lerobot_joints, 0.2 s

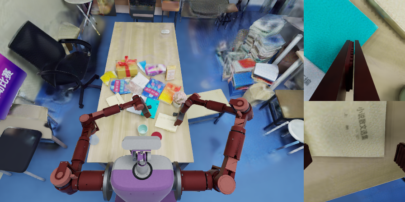R joints 34 68 -42 -82 118 52 -24, 508 -261 76, 5 13 -99, 94 -35 0, 92. L joints -7 89 -4 -68 -79 71 -1, 576 -19 79, 12 -29 -95, -92 -40 0, 0. Camera -108 -29 1334, 54 -2 -84, 0 -100 2
{"right_j1.pos": 34.4, "right_j2.pos": 68.4, "right_j3.pos": -41.9, "right_j4.pos": -82.1, "right_j5.pos": 118.1, "right_j6.pos": 51.8, "right_j7.pos": -24.5, "right_grip.pos": 100, "left_j1.pos": -6.9, "left_j2.pos": 89.4, "left_j3.pos": -3.5, "left_j4.pos": -68.1, "left_j5.pos": -79.1, "left_j6.pos": 71.1, "left_j7.pos": -0.7, "left_grip.pos": 0}

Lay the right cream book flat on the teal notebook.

{"right_j1.pos": 36.2, "right_j2.pos": 65.1, "right_j3.pos": -44.6, "right_j4.pos": -87.8, "right_j5.pos": 116.0, "right_j6.pos": 49.6, "right_j7.pos": -22.9, "right_grip.pos": 100, "left_j1.pos": -5.9, "left_j2.pos": 91.1, "left_j3.pos": -1.9, "left_j4.pos": -72.9, "left_j5.pos": -75.7, "left_j6.pos": 70.7, "left_j7.pos": -9.8, "left_grip.pos": 0}
